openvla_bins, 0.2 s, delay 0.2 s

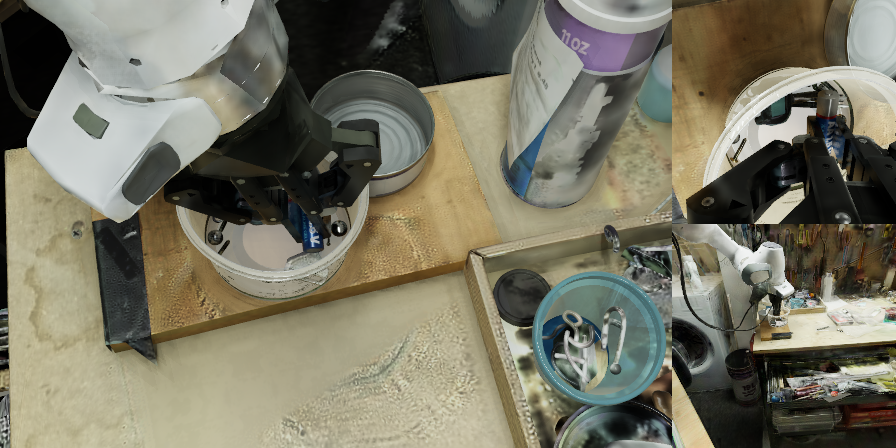R -18 -3 584, 26 42 87, 96 -15 -22, 14. Camera 562, 0 -45 -89

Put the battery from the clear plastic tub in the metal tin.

124 114 103 128 128 128 1
